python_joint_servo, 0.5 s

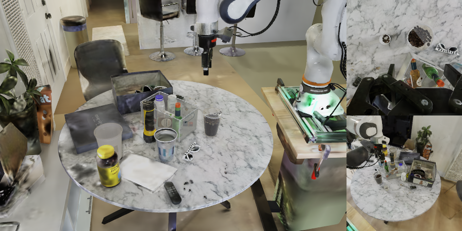R joints 1 -2 2 -127 4 123 14, 504 43 308, -8 5 -100, 23 97 3, 88. Camera 631 1159 797, 2 -84 -54, -100 -2 0
arm.servo_j([0.026, -0.036, 0.034, -2.223, 0.067, 2.153, 0.244])
arm.gripper.move(0.088)

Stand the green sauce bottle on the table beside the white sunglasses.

arm.servo_j([0.116, 0.336, 0.068, -1.861, -0.034, 2.238, 0.438])
